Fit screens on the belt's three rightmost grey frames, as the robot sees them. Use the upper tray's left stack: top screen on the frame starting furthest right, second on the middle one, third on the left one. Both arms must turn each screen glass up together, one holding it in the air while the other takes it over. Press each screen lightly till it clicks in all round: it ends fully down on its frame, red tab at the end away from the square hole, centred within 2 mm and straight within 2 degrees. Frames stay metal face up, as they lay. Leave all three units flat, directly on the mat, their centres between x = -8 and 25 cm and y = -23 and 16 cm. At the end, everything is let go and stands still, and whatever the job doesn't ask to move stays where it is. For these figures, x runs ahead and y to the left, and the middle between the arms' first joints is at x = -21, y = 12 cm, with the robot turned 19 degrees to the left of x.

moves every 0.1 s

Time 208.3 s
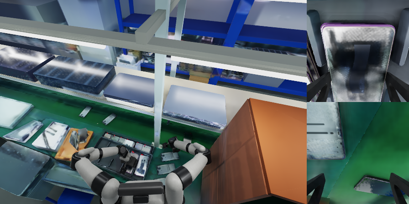C548 R551806383528596504486500599089e569699325 L448804346499600500406500535075e399692316

L500500500500500500488
L500500500500500500488
L500500500500500500488
L500497500
L500494500
L500487500
L501480500
L501472499
L500467500
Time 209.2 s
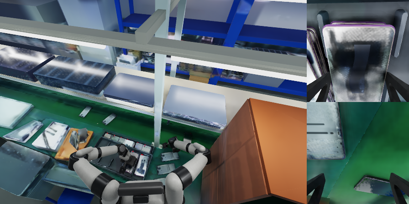C548 R551806383528596504486500599089e569699325 L449797345500600499406500535075e398688314

L500478502
L500490503e495499495
L500498499e496503497
L500499496
L500499497
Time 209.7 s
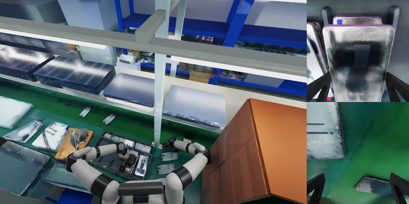C548 R551806383528596504486500599089e569699325 L449793347500600500406500534075e397686312

L500499498
L500499498
hold
hold
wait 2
R487495494500498503500 L501498501497497496490
